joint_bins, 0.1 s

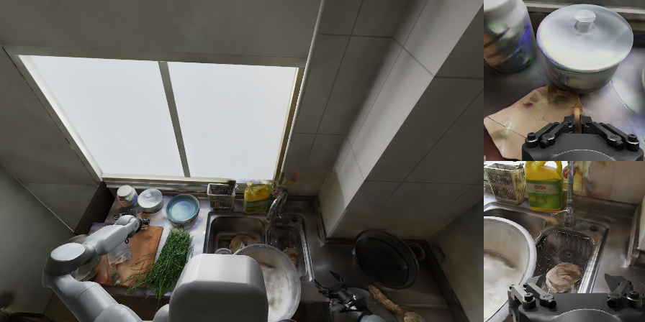R joints 83 -73 -86 116 4 -29 -78, 297 -458 410, 75 30 -59, 38 -92 2, 89. L joints -20 -32 91 -67 -112 15 -12, 622 481 259, 59 7 -81, 12 -99 1, 9. Camera -58 -62 1542, 68 0 -73, 3 -100 3

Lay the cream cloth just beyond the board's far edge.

128 128 128 128 128 128 128 255 131 125 128 139 129 128 135 0
